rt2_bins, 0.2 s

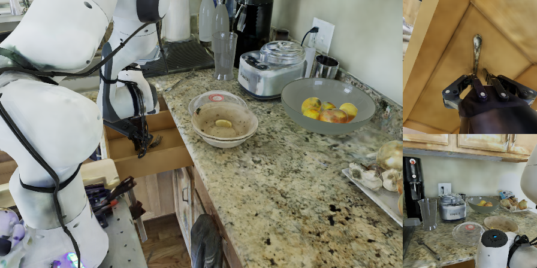R 243 482 -147, 0 0 -100, -50 87 0, 26. Camera 90 -454 611, 32 73 -60, 92 -40 0

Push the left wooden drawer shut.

0 128 127 128 128 128 128 181
